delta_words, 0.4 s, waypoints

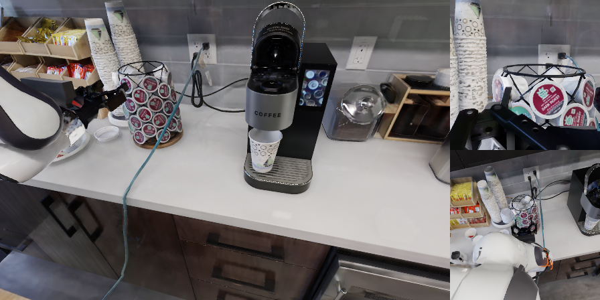R -328 223 626, 33 -18 93, 94 -1 -34, 89. Camera 483, -2 60 80, 100 3 0

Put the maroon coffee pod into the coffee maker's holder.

R right 13 down 10 away 32 tipnear 1 close 1
